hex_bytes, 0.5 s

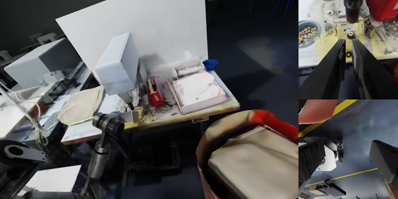R 491 573 -47, -11 98 -18, 90 2 -43, 72. L -255 512 520, 2 72 69, 100 4 -7, 9. Base. Head 30 44. Camera 590, -18 62 76, 96 28 0

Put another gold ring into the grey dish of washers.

8047FC7FF80080080000C9BFDBAA2B6138AFA63F16800800806800800
